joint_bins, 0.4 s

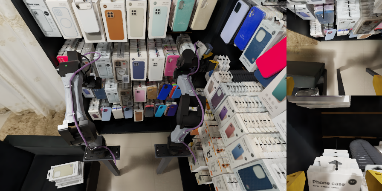R joints -7 89 72 44 77 -27, 346 -413 720, 8 -99 10, -100 -8 1, 68. L joints 12 78 96 -83 5 11, 279 253 598, 44 0 -90, -1 -100 -1, 93. Camera -245 -3 1192, 60 -5 -80, -5 -100 2

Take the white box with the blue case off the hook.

121 148 144 156 141 107 186 128 128 128 128 128 128 255
